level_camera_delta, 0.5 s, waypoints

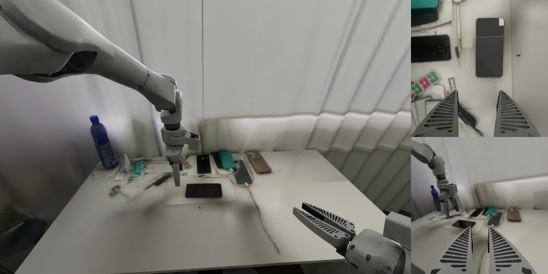R 268 410 284, -50 26 83, 87 17 47, 35. L -115 518 529, 1 100 0, 1 0 -100, 85. Base. Camera 588, 0 52 85, 100 0 0

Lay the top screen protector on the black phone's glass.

R500500500500500500501 L414501524500500501499 B500500500
